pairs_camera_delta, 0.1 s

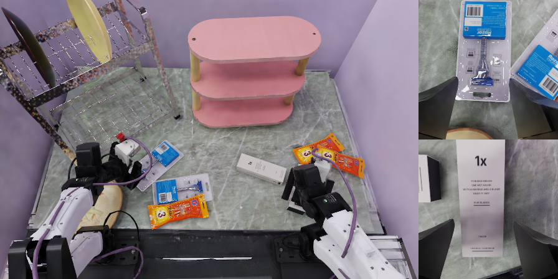R 300 180 963, 22 -10 97, 94 30 -18, 80. L -237 92 965, 56 -24 79, 74 58 -35, 69. Camera 958, 1 -52 -85

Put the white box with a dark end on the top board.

R: position x=+0 y=+11 z=+20 rotation rx=+0.2 ry=+0.0 rz=+0.1 grip=+1 | L: grip=+1
